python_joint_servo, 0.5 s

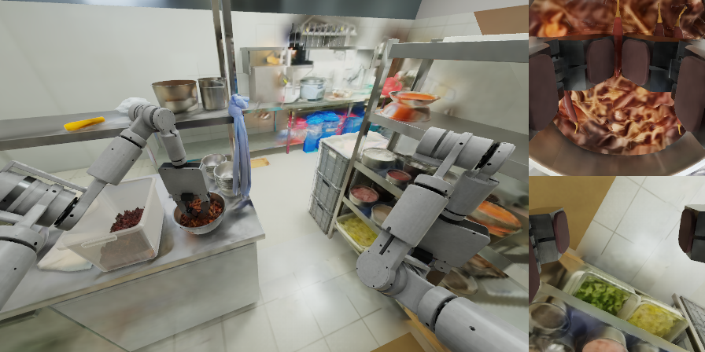R joints 153 -107 -63 -98 121 -142 -12, 360 -452 60, 1 -1 -100, 66 75 0, 101. L joints -5 75 144 47 -65 -118 -25, 607 299 69, 5 -1 -100, 4 100 -1, 13. Torso joints 265. Base. Camera 54 -1 683, 82 1 -58, 0 -100 -1
right.servo_j([2.679, -1.859, -1.096, -1.712, 2.111, -2.470, -0.201])
right.gripper.move(0.101)
left.servo_j([-0.092, 1.302, 2.513, 0.818, -1.133, -2.055, -0.440])
left.gripper.move(0.013)
torso.move(0.265)
base.move(0.000, 0.000, 0.000)

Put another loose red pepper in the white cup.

left.servo_j([-0.137, 1.333, 2.525, 0.729, -1.127, -2.050, -0.397])
